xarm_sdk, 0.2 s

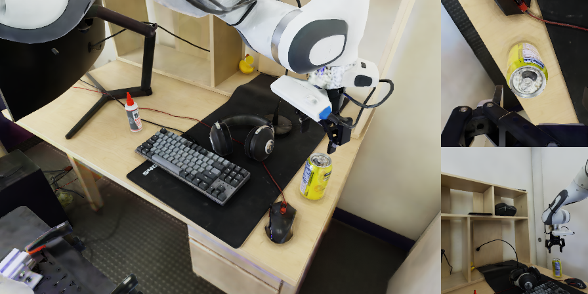R 653 -330 179, 6 -5 -100, 45 89 -1, 88. Camera 76 -456 624, 62 44 -64, 58 -82 -1
arm.set_servo_cartesian([653.3, -329.7, 179.5, -179.2, 4.2, 153.5])
arm.set_gripper_position(846)

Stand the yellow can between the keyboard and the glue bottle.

arm.set_servo_cartesian([654.8, -344.4, 178.8, -179.9, 3.4, 152.3])
